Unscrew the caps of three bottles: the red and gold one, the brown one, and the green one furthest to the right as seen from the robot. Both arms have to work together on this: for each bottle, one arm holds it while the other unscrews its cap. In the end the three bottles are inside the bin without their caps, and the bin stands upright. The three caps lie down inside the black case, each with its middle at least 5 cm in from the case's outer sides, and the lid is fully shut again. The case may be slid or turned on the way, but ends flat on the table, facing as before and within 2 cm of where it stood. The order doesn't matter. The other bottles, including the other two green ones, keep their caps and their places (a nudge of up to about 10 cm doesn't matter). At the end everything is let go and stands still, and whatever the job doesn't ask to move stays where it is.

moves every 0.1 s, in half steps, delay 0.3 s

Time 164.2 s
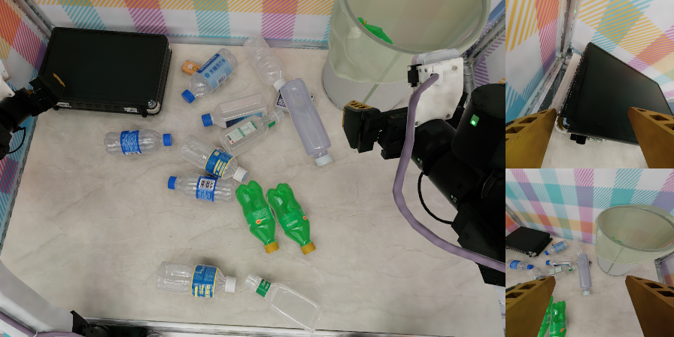C573 R547603311480550584597499524093 L376668356515549586589455510091

L554512491500502500500
L552512491
L548512493
L542510498
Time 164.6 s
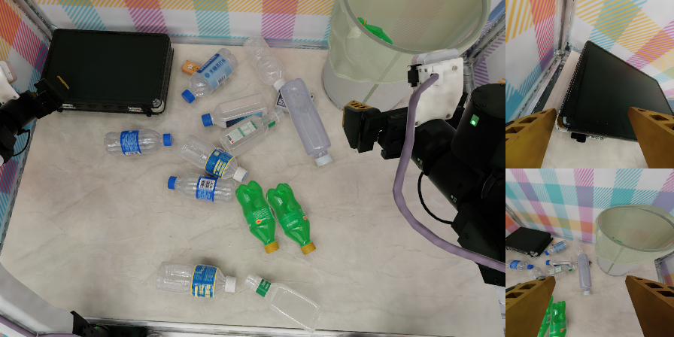C573 R547603311480550584597499524093 L379668354514549586589456511092

L538510498
L536510498
L538510498
L538510498
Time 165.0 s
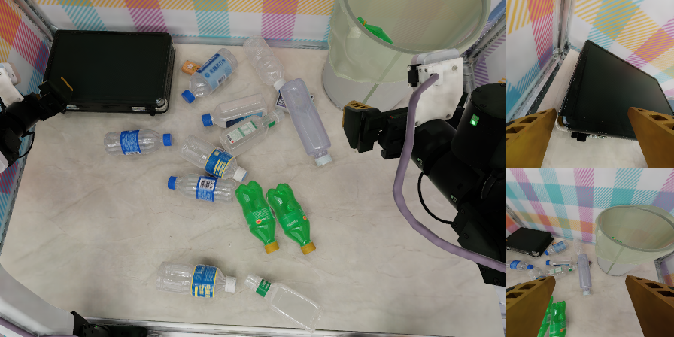C573 R547603311480550584597499524093 L380668354513549586589456512092

L534510500
L526508501
L514508499
L506506498
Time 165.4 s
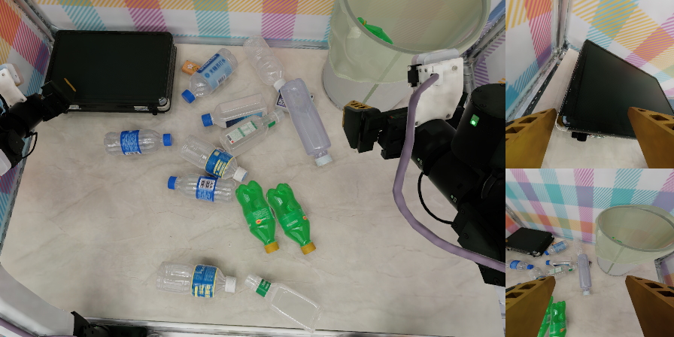C573 R547603311480550584597499524093 L383668353513549586589457511092

L502506496
L502506498
L502506498
L502506498
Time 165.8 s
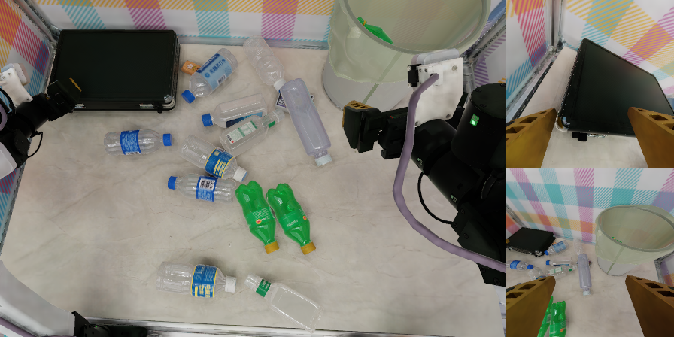C573 R547603311480550584597499524093 L384669354514549586589456510092

L500506498
L500504498
L500504498
L500504498
L498504498
L498504498
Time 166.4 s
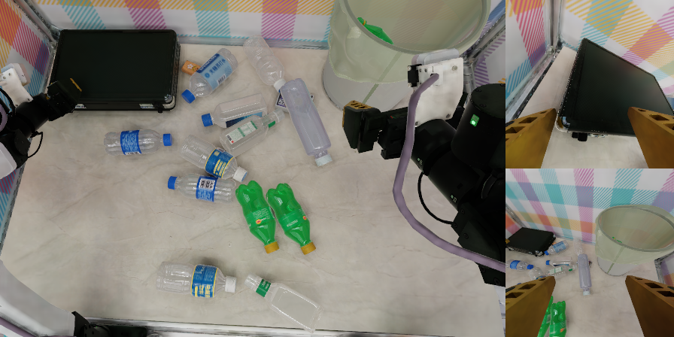C573 R547603311480550584597499524093 L385669354515549586589456509092

L498504498
L484498497
L470490498
L462462496
L460434496
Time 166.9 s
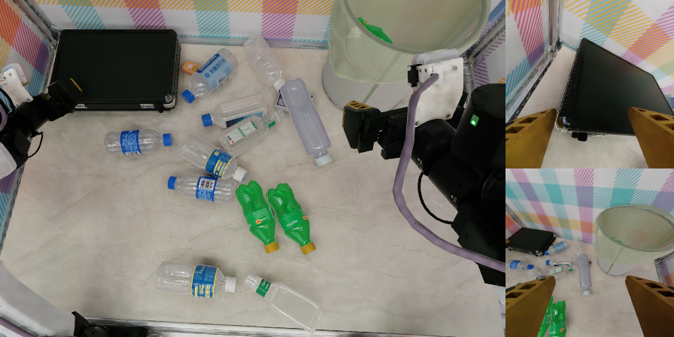C573 R547603311480550584597499524093 L385669354516548586589456509092

L462404468
L464376438504494508500
L471360409507494510500
L478372391505494510500
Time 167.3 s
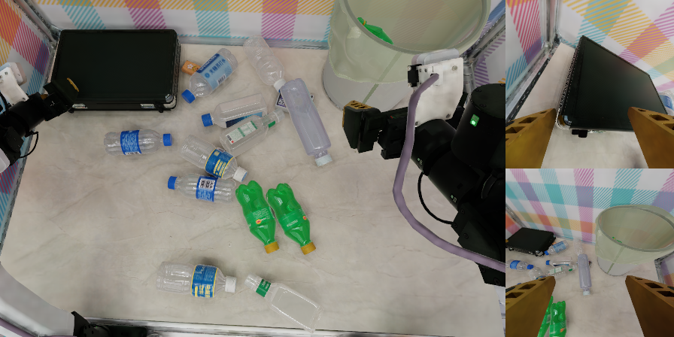C573 R547603311480550584597499524093 L384666352520551584587451508092

L482430421498494508500
L483480455494494506500
L483514481492496504500
L481524487490494505500
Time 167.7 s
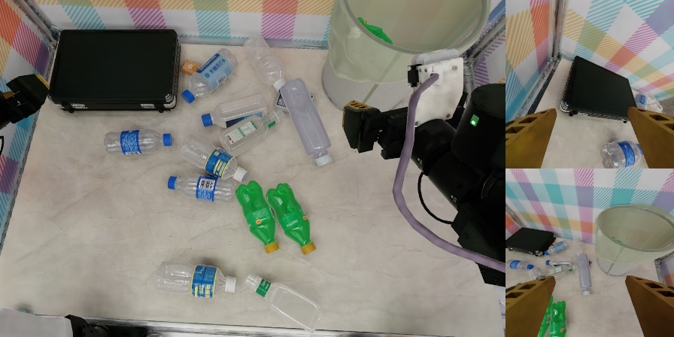C573 R547603311480550584597499524093 L383642339518545587588453506092

L477516491494494506500
L476512493496494508500
L476510495496494508500
L478508497498492506500
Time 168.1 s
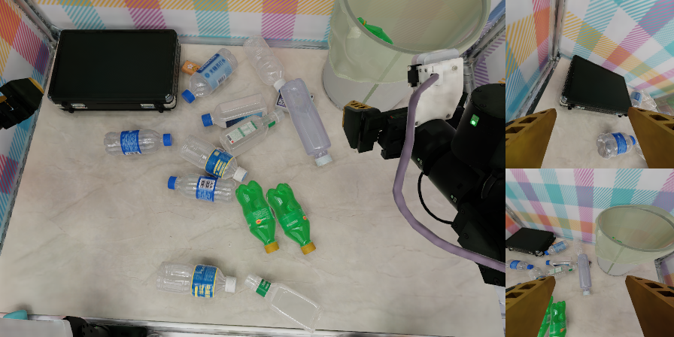C573 R547603311480550584597499524093 L384643337520547586588452506092

L484508499498494504500
L490506501498494502500
L492502502
L494500502
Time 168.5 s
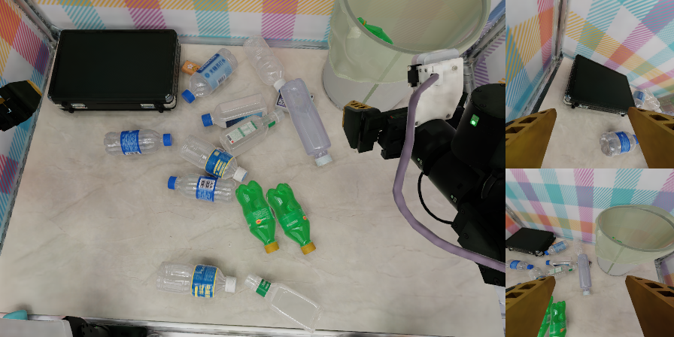C573 R547603311480550584597499524093 L382644336518548586589454508092

hold
hold
hold
hold
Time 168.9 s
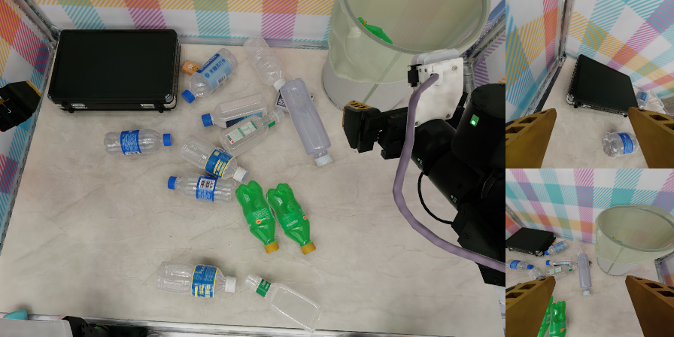C573 R547603311480550584597499524093 L381644336516549586589455509092

hold
hold
hold
hold
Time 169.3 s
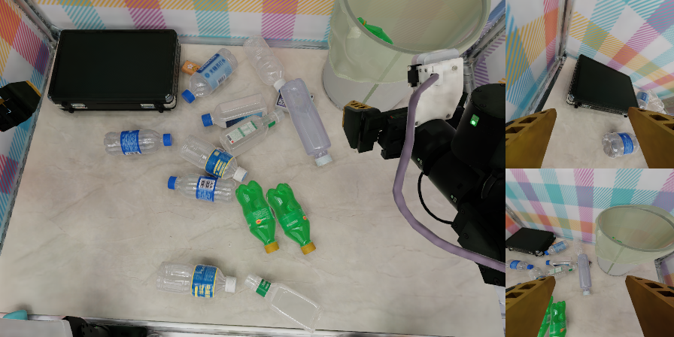C573 R547603311480550584597499524093 L381644336516549586589455509092

hold
hold
hold
hold
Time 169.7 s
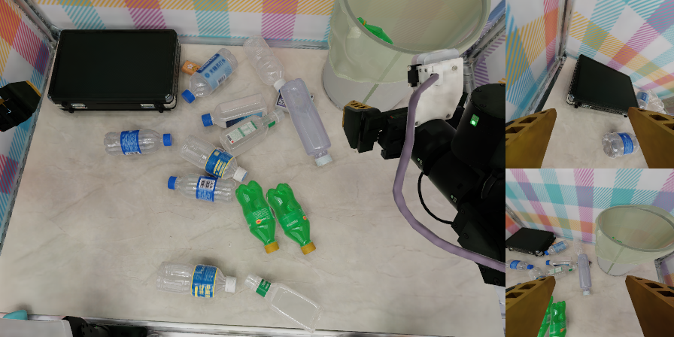C573 R547603311480550584597499524093 L381644336516549586589455509092

hold
hold
hold
hold
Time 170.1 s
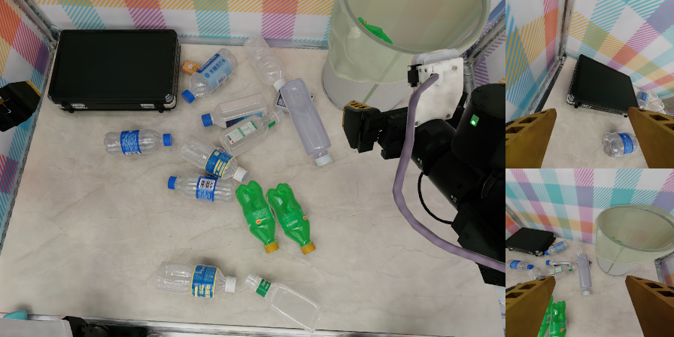C573 R547603311480550584597499524093 L381644336516549586589455509092

done
